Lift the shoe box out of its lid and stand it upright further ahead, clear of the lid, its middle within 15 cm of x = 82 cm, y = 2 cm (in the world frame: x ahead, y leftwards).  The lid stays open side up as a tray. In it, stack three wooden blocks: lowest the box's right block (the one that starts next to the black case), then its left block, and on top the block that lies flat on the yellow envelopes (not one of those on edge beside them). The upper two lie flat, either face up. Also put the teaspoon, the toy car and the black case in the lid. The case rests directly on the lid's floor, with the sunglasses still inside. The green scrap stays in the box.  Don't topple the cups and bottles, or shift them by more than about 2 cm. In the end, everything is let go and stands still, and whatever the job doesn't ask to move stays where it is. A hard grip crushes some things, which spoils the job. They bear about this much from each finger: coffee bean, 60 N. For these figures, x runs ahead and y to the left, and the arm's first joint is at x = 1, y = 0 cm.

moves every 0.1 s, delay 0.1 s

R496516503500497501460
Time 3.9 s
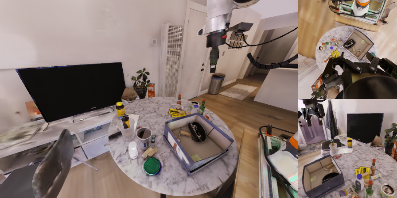C527 R580526372518598499448508415089e661458297

R493533506500494502460
R487557511499485504460
R484574514499478505467
R482584515499470507476
R481587516500466507486
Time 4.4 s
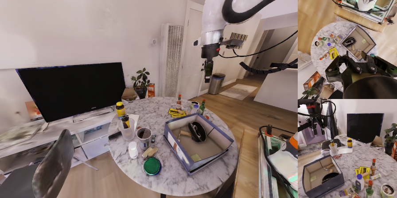C527 R576541375514599501460506409052e659457300

R482586516501463508495
R482584517502461508500
R482583517503461507500
R482583518504461507500
R483580517504466506500
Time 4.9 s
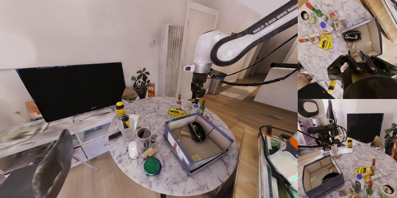C527 R569573381503600505504505400042e650457309

R485577516504470505500
R488566513503478503500
R491556511503483502500
R493534508502490502500
R495517506502494502500
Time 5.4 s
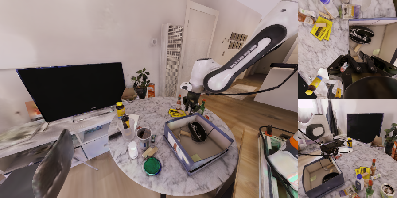C527 R565599384497600508533509406042e636459321

R496504505501496502500
R496497505501497502500
R496496504
R496496504
R497496503
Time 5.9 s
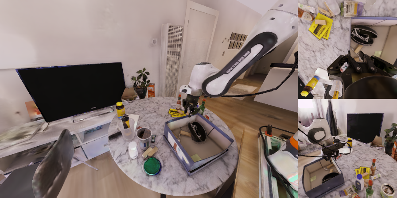C527 R564603385496600509537510408042e633461324

R498497502
R499498501
hold
hold
hold
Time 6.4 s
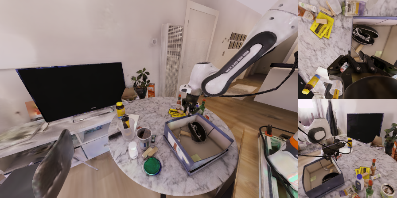C527 R563602386494599509538511408042e632461324

R499509501
R498520504
R497531505
R498541506
R498542506
R498540506
R498532505
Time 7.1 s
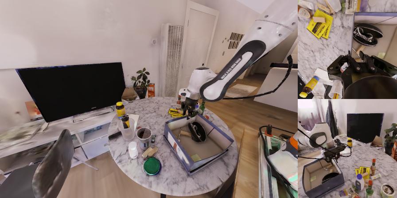C527 R563610387494599509538511408042e628463328

R499526504
R499518504
R499512503
R499508503
R499506503
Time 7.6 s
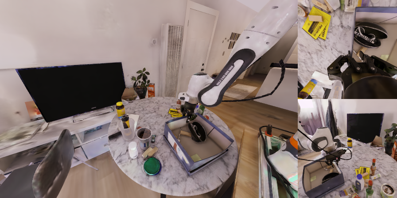C527 R563617387494599509538511408042e623466332

R499506503
R499506503
R500506502
R500505502
R499504501
R499502500
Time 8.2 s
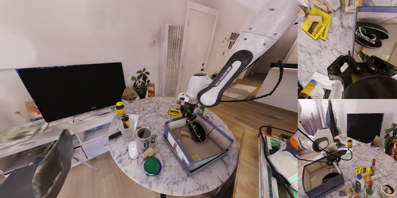C527 R563618388495599509538511408042e622467332

hold
R499499499
R500498499
R500498499
hold
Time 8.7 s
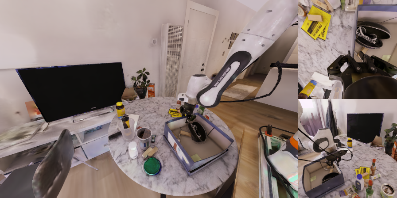C527 R563619388495599509538510408042e621467333

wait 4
R501498499500500500460
R501499499500500500460
R501498499500500500462
R501498499500500500471
R501498499500500500482
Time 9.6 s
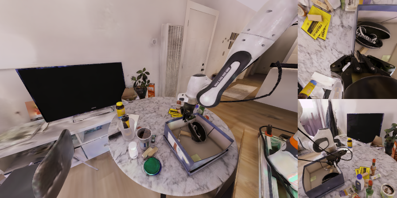C527 R563619388495599509538510408019e621467333

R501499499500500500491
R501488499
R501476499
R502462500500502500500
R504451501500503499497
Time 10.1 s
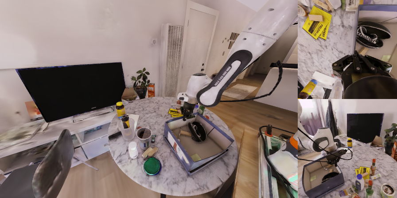C527 R562617388494599509538511408004e622467333

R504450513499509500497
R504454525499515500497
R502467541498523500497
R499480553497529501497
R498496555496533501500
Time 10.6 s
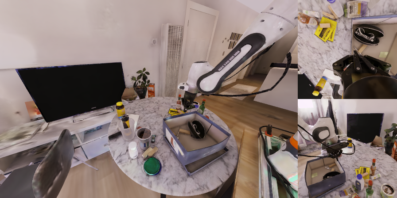C527 R563600396494599510525511404000e631462327

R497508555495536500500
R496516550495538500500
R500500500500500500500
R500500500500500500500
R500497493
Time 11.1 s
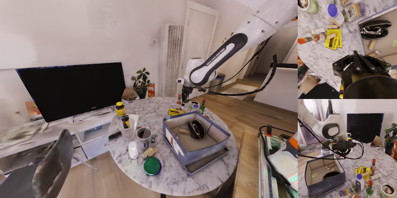C527 R563598410494599509495508400001e628464332

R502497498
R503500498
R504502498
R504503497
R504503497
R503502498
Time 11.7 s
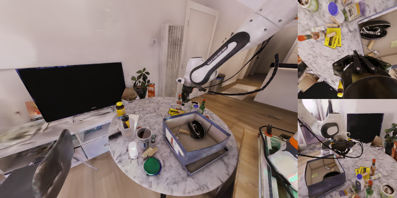C527 R563597409493599509497509400001e629464331

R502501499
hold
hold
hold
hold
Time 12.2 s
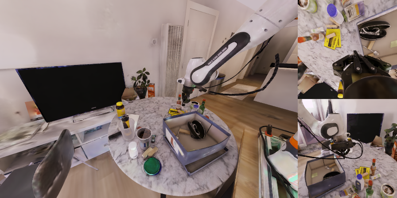C527 R564598409493599509496508400001e629464331

hold
R499500500500500500540
R499500500500500500540
R497501489500496499538
R494502478499492498529
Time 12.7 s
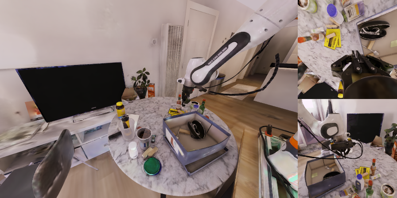C527 R563597409493599509495508400017e629464331

R493513466497482496520
R492523457495474494511
R494537463493470493500
R497547472493470493500
R498548487495479495500
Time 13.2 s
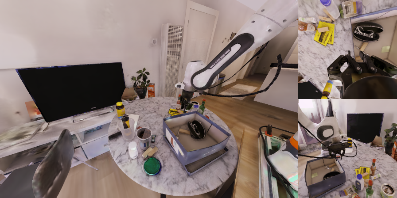C527 R561603396497600504518504402042e627464330

R498546497496487497500
R497537503498492499500
R496529505499495500500
R494519506499496501500
R493512507499497501500
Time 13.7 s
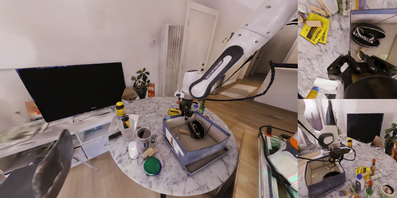C527 R563616392501600500530500405042e621468334

R493508507499497501500
R492506507499497501500
R492506507499497501500
R493507507499497501500
R494507506
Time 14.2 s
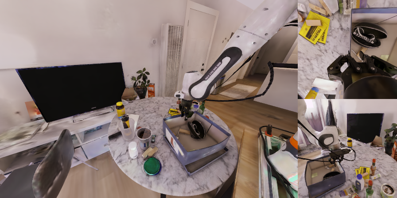C527 R562616392501600501531500405042e620468335

R496506504
R497504502
R498502501
hold
R500498499
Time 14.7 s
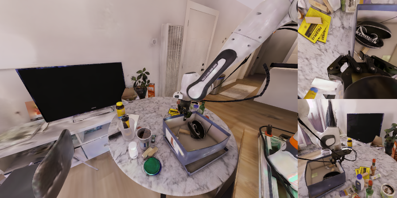C527 R561619394501600499533499405042e619470337

R501498499
R501498499
R501498499
R501498499
R501498499
R501498499
R501498499
R501498499500500500460
R501498499500500500460
R501498499500500500462
R501498499500500500471
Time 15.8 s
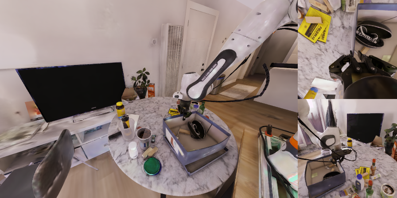C527 R561619394500600499533499405029e619470337

R501499499500500500481
R502499498500500500491
R502489498
R502477498
R502463499
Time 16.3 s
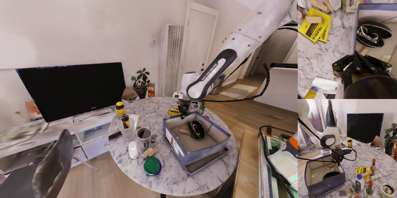C527 R560618394500600500533500405004e619470337

R502451500499501500497
R503451512499506499497
R504455524499511499497
R505467542500520499497
R504479555500527499497
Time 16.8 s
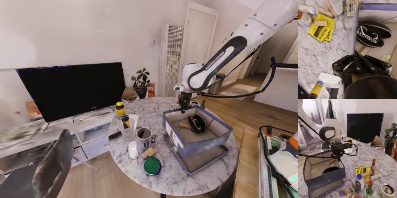C527 R560604397499600500528500404004e625465333

R503490559499532498497
R502498559498535498497
R499504555498537498497
R498507550498538498497
R496507543498539498497
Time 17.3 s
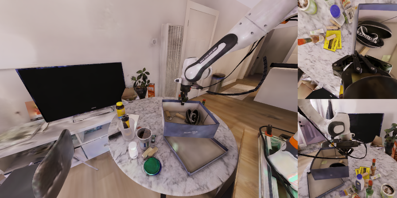C527 R564599416498600501490501401004e625467337

R495505538498539498497
R492503532499539498497
R490501528499539498497
R486502522499540498497
R482502517499540498497
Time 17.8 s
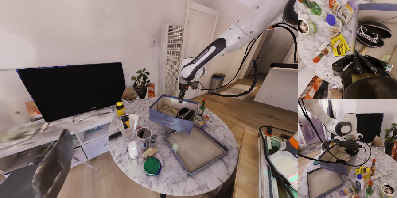C527 R564599427498600501446500416004e621471342

R477505513499540498497
R473507511499539498497
R468510510499539498497
R465513510499539497497
R460518510499539497497
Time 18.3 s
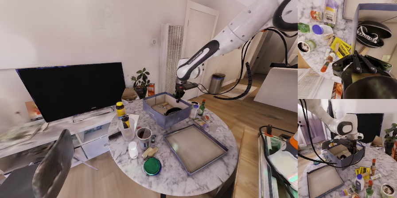C527 R558600429498600501415498447004e616474343

R456522511499538497497
R453531511500536498497
R452538512500535498497
R459546510500530497497
R466551509501526497497
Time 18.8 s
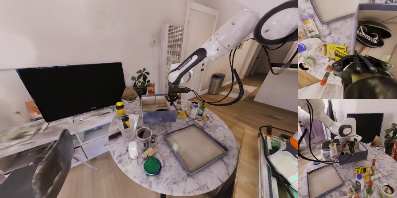C527 R544607428498600500401498489004e606482345

R476547509501518497497
R484541510502512498497
R489530511502507499497
R491521511502505499497
R492512510502503499497
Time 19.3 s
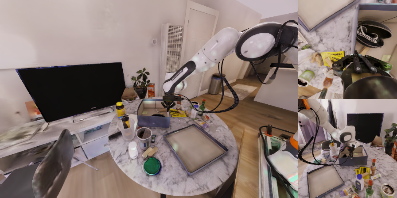C527 R538624428500600498400500510004e598494348

R492506510502503500497
R493504509502503500497
R494504508502503499497
R494504508502502499497
R494504508
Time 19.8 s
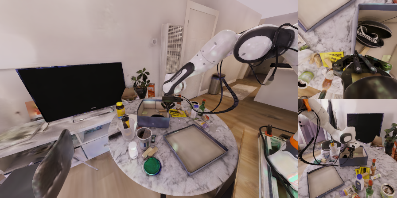C527 R537625428500600499401500511004e597495349

R495504507
R496503505
R498502503
hold
hold
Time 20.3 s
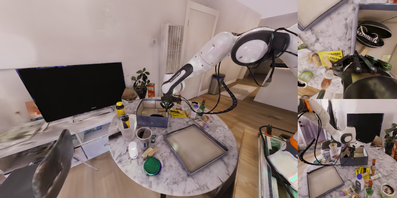C527 R535626430500600500401500513004e596497349

R502501499
R502501499
R503501499
R503501499
R502501499
R502501499
R502501499
R502501499
R502501499499500500528
R502501498499500500528
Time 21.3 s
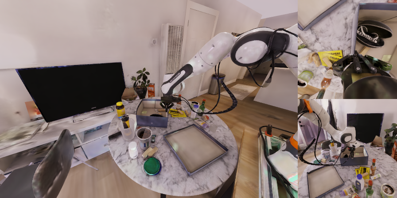C527 R535626431500600501401500513005e595497349

R502485498499500500525
R501469499500500500516
R500456498501496500507
R499447496501493500500
R496443490503482498500
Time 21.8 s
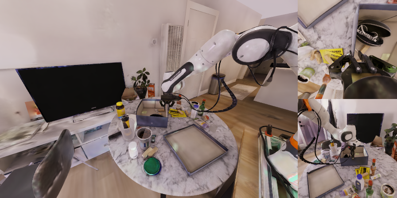C527 R535621432502600502401501511032e596495348

R494443485505472497500
R487449478506461494500
R483455471506455492500
R476470467506452490500
R471481466506450489500
